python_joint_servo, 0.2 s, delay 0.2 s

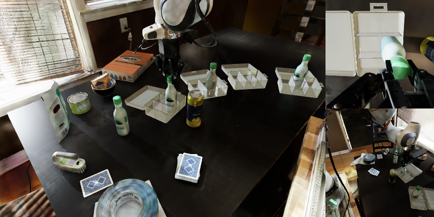R joints -28 28 21 -115 -15 139 -86, 596 -74 160, -2 0 -100, -100 -1 2, 28. Camera 195 495 546, 49 -63 -60, -80 -60 -3
arm.servo_j([-0.483, 0.490, 0.373, -2.007, -0.270, 2.434, -1.505])
arm.gripper.move(0.028)

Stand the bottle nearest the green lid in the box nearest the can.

arm.servo_j([-0.472, 0.513, 0.360, -1.996, -0.278, 2.470, -1.498])
arm.gripper.move(0.000)
